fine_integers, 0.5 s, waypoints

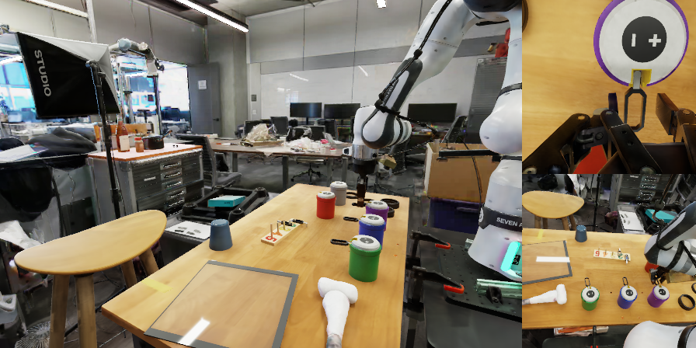R 372 -162 95, 0 0 -100, -8 100 0, 37. Camera 251 832 426, 46 -86 -23, -88 -48 -1
37156,-16200,9495,-1302,31377,-9,3650

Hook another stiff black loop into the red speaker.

40119,-14773,13283,-1311,31392,-1,3773
